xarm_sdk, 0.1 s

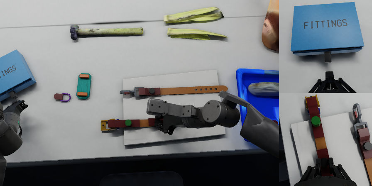R 409 -68 57, 11 55 -83, 98 -20 0, 19. L 502 422 46, 57 29 -76, 46 -89 0, 0. Camera 279 3 850, 28 -2 -96, -6 -100 0
right.set_servo_cartesian([408.9, -67.7, 56.7, 179.9, -34.1, 78.8])
right.set_gripper_position(223)
left.set_servo_cartesian([502.1, 421.9, 46.4, -180.0, -40.2, 27.1])
left.set_gripper_position(0)

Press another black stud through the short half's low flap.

right.set_servo_cartesian([408.0, -67.5, 52.4, 179.9, -34.1, 78.9])
right.set_gripper_position(83)
left.set_servo_cartesian([502.1, 422.0, 46.4, -180.0, -40.1, 27.1])
